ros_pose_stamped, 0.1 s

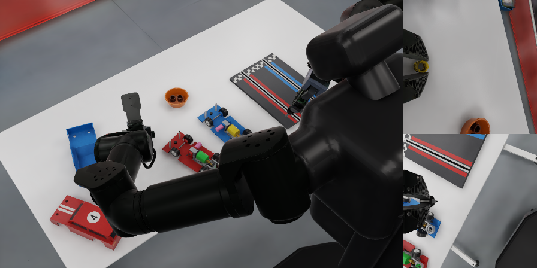R 312 -174 142, 29 17 -94, -51 86 0, 7. L 590 192 18, 65 -27 -71, -39 -92 0, 19. Camera -280 566 1170, 51 -36 -78, -59 -81 -1
right_pose: {position: {x: 0.3116, y: -0.1740, z: 0.1421}, orientation: {x: -0.261, y: 0.950, z: 0.045, w: 0.163}}
right_gripper: {position: 0.0068}
left_pose: {position: {x: 0.5896, y: 0.1923, z: 0.0181}, orientation: {x: 0.906, y: -0.184, z: 0.375, w: 0.074}}
left_gripper: {position: 0.0188}

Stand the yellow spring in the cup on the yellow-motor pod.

right_pose: {position: {x: 0.3114, y: -0.1741, z: 0.1419}, orientation: {x: -0.261, y: 0.951, z: 0.044, w: 0.163}}
right_gripper: {position: 0.0000}
left_pose: {position: {x: 0.5894, y: 0.1919, z: 0.0234}, orientation: {x: 0.905, y: -0.184, z: 0.375, w: 0.075}}
left_gripper: {position: 0.0101}
